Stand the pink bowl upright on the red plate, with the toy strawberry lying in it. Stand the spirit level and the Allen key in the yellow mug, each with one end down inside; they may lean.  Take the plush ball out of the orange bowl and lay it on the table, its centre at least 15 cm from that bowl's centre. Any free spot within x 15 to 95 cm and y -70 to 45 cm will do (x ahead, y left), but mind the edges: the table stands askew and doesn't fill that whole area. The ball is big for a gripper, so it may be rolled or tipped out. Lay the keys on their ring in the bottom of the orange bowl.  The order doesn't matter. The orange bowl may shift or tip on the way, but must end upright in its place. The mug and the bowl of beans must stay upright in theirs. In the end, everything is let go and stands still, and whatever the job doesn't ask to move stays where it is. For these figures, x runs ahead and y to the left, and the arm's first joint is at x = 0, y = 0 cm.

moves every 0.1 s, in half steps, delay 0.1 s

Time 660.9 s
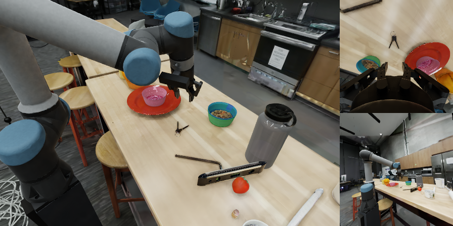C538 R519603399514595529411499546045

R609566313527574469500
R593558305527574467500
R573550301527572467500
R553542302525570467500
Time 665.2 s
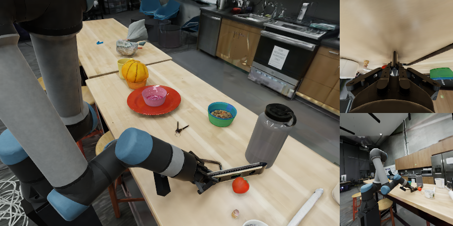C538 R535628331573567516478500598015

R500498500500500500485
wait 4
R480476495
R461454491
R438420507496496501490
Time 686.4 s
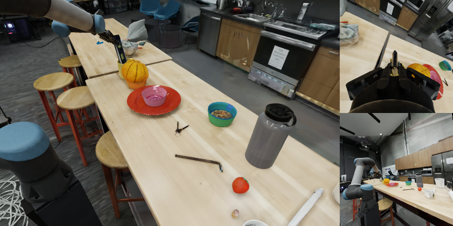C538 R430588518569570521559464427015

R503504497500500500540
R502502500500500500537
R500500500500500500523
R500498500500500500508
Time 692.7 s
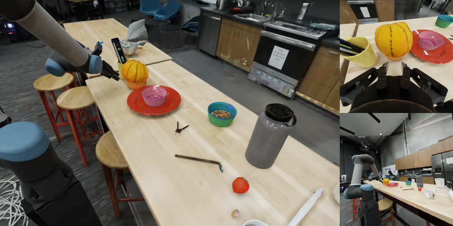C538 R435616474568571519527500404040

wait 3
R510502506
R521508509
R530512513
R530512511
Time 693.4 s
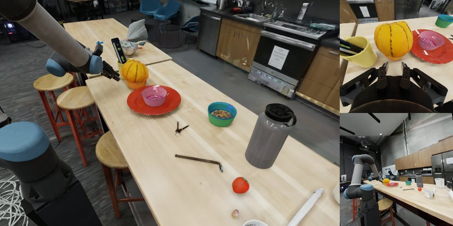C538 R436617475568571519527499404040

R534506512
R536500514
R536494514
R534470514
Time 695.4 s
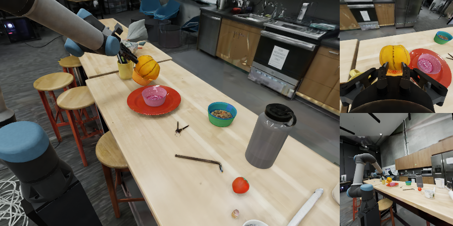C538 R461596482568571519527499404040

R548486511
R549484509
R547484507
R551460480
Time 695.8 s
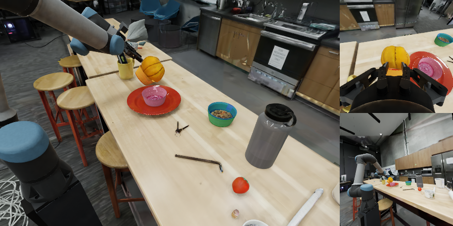C538 R466595483568571519527499404040

R554438450
R561410419500500500508
R565388396500500500508
R567376379500500500512
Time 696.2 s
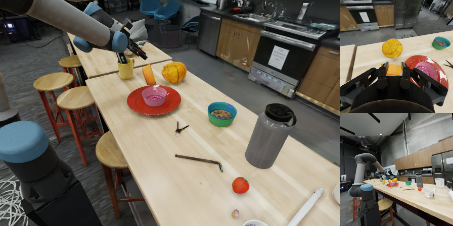C538 R473589479568571519527499404040

R553402403502500500512
R552400399502500500506
R553396395502500500508
R559386385500500500505
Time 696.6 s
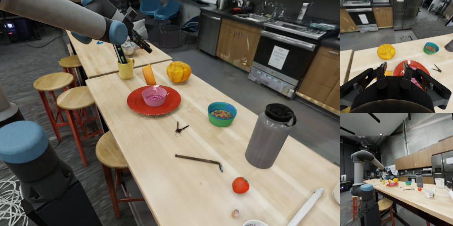C538 R480576466568571519527500404051

R564376373500500500508
R550402401500498500508
R551400397500498500505
R553394395500500500508
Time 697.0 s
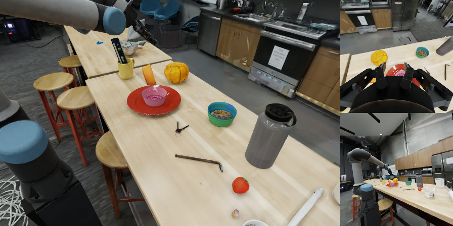C538 R487563453567572519527500404057

R559382385501500498505
R548404408501500498508
R551398403501500498508
R554394399501500498505
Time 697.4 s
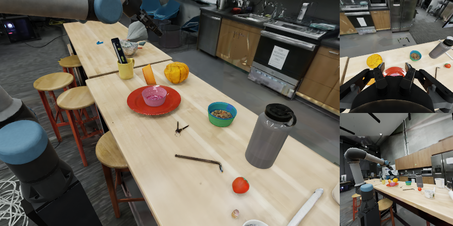C538 R494550439567571519527500404063

R554394399502500500506
R552396399
R537420425
R523444449
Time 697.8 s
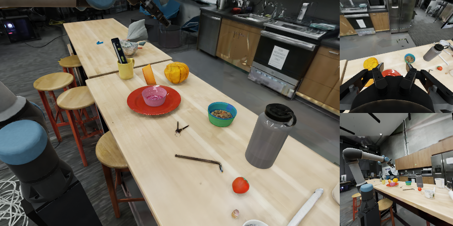C538 R500540429567572519527500404068

R512464472
R505478486
R502486493
R501490496
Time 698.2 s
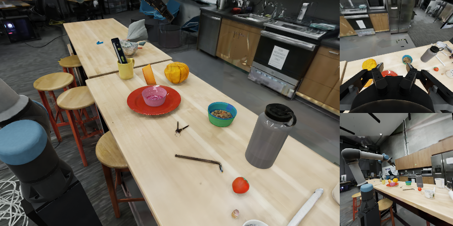C538 R502535425567572519527500404069

R500492498
R500494498
hold
hold
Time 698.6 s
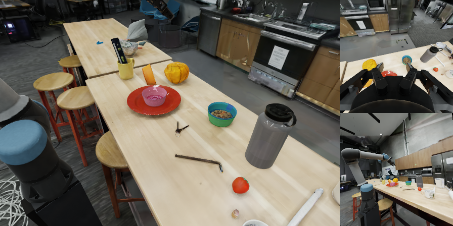C538 R503534424567571519527501404069

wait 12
R513512495499502502500
R553542471494510510500
R608586435491522523500
R669638381489534538500
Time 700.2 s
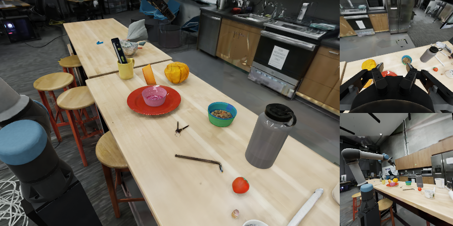C538 R506537422566573517525500403069

R649620392490530533500
R679660339490540546500
R633622371494532534500
R659664314497542546500
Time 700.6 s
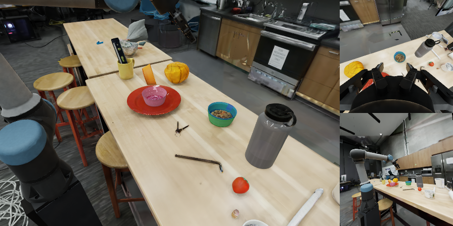C538 R523552410557582506513498401069

R620628350498534535500
R637674286501544547500
R602636327503534536500
R608678266505546548500
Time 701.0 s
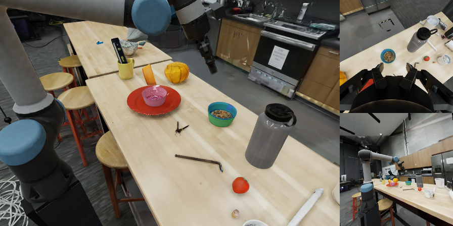C538 R540570390542591497497498400069

R577638317507536535500
R575674264511544545500
R550632317508534533500
R541660278514540540500
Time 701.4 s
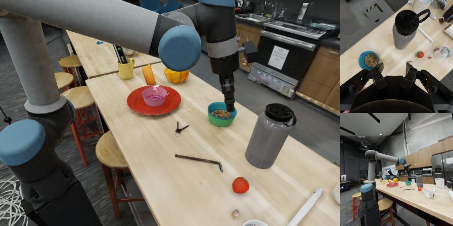C538 R552591362523597493479498402069

R525620329511532530500
R515636307514536534500
R504632312516536531500
R498614338515530527500
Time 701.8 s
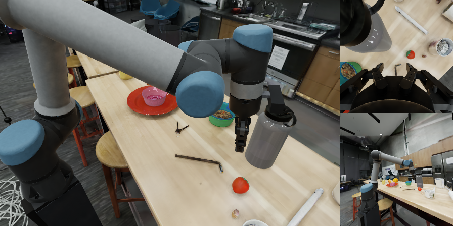C538 R554606342510599496466499406069

R496582382511522520500
R497550427507514513500
R498526459504508507500
R499512480
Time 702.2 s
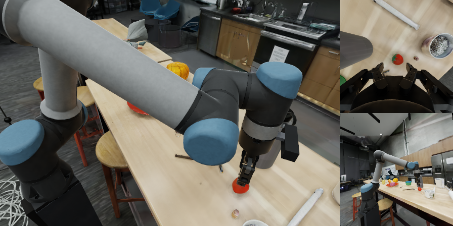C538 R554617327500600500457500410069

R500504490
R501500494
R501500496
hold
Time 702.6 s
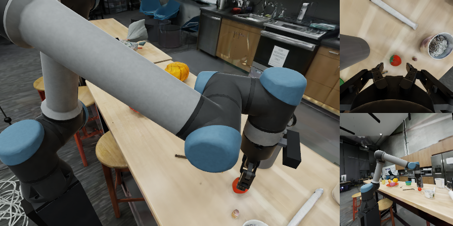C538 R554618325499600500456500410069

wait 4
R500510502
R500522502
R500530502
R498540500
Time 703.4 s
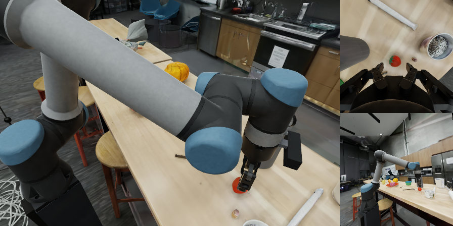C538 R554619324499600500456500410069

R498546500
R498546500
R498542500
R498536500
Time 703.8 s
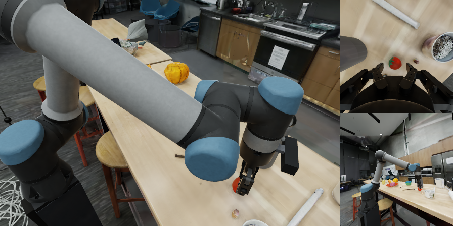C538 R554623324500600500456500410069

R496530501
R496524501
R496518501
R496512501
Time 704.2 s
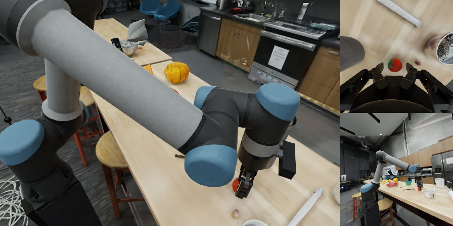C538 R554627324500600500456500410069

R496508501500500500460
R496506501500500500460
R496504501500500500460
hold
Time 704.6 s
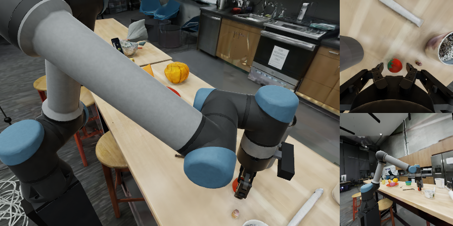C538 R554628324500600500456500410058

R498502500500500500460
R500500500500500500460
R500498500500500500460
R500498500500500500460
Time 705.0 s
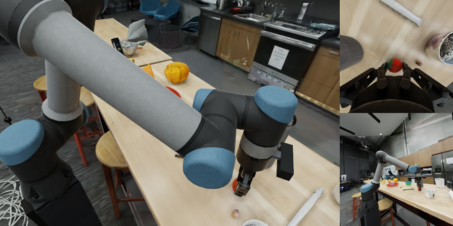C538 R554628324500600500456500410044

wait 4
R494470510500498500490
R490444517500496500490
R472412548500490500490
R458388574500484500490
R445374598500480500490
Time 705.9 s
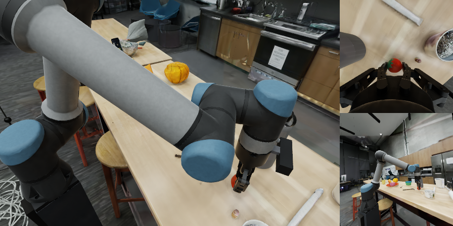C538 R552624326499600501457500410044

R454398583500482498490
R446396593500482498490
R442394599500480498490
R434384611500478500490
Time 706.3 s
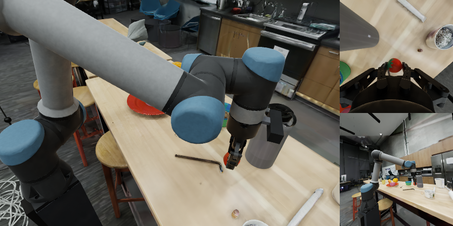C538 R546609338499600500465500406044

R447406589500482500490
R450412584500482500490
R457416576500484498490
R469434557500488498490
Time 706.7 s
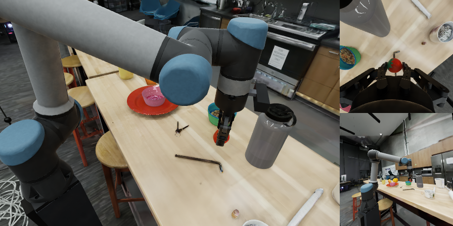C538 R540600348499600500471500404044

R479450540500492498490
R488466526
R495478514
R498484509
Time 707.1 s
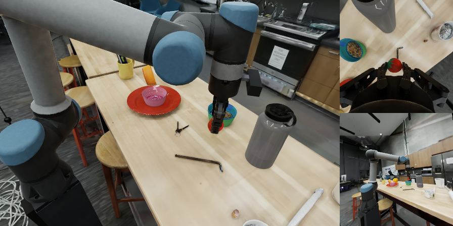C538 R536594353499600500475500403044

R501488506
R501490504
R502492501
R502496500
